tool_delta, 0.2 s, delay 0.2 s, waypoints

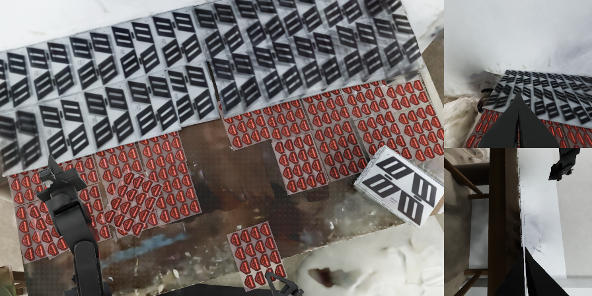R 131 1369 31, -70 2 72, 0 -100 2, 1. L -405 1114 294, -42 17 89, 90 1 43, 0. Camera 1373, 0 96 28, 100 0 0

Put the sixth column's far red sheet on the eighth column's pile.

R497498497502500499499 L500501499499500500500
